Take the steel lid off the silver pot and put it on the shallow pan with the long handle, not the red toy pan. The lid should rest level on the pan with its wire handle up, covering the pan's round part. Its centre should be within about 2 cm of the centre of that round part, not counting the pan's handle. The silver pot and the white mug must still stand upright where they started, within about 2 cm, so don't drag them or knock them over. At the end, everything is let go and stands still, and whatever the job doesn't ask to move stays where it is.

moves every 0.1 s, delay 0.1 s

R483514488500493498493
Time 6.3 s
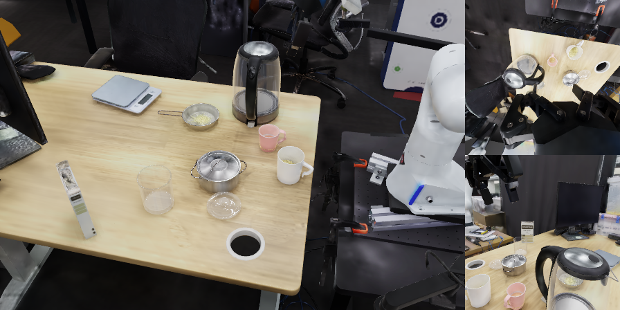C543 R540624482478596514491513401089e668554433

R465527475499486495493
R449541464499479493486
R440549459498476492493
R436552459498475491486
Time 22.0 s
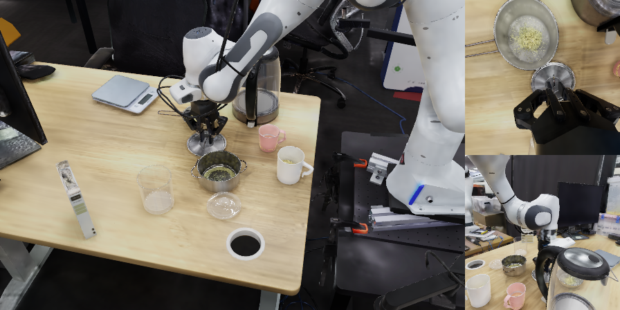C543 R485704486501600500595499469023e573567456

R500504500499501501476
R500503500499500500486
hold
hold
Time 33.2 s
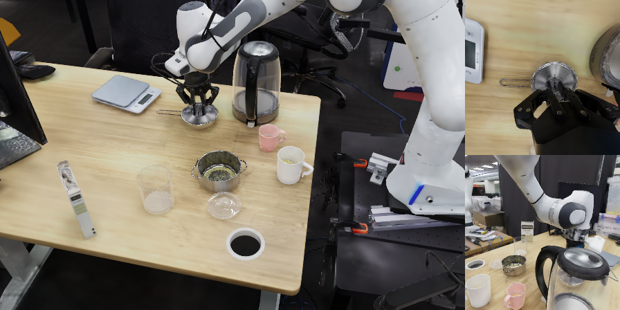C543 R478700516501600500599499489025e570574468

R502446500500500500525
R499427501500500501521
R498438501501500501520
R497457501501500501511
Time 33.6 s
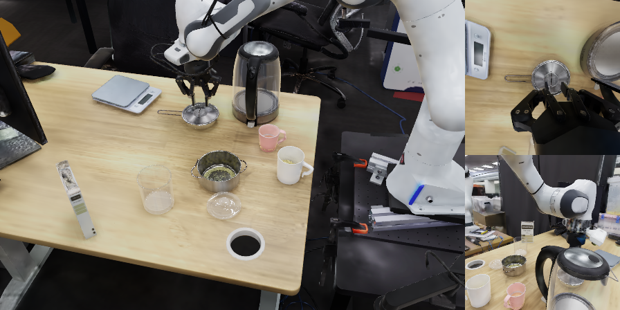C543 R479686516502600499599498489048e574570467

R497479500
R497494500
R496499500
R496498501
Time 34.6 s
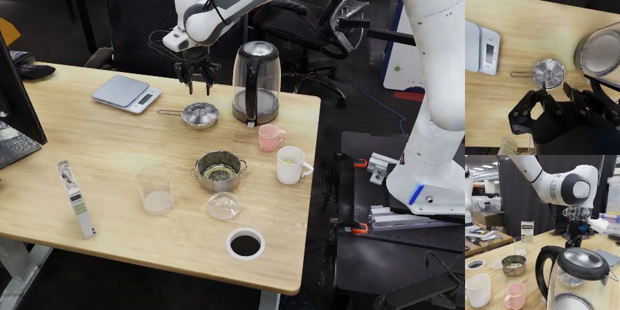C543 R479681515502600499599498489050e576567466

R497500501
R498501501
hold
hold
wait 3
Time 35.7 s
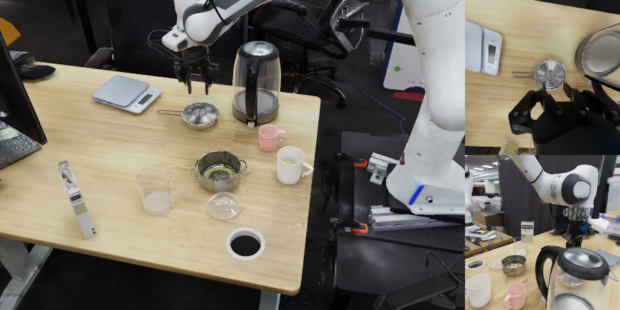C543 R478681516501600500599499489050e576567466

hold
hold
hold
hold
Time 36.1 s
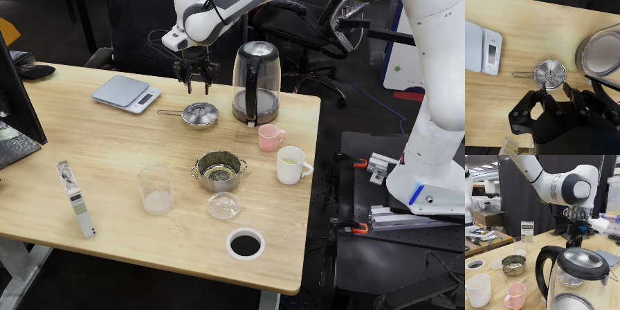C543 R478681516501600500599499489050e576567466

hold
hold
hold
hold
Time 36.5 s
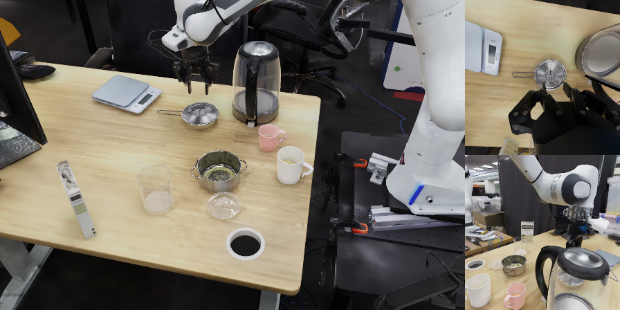C543 R478681516501600500599499489050e576567466

done
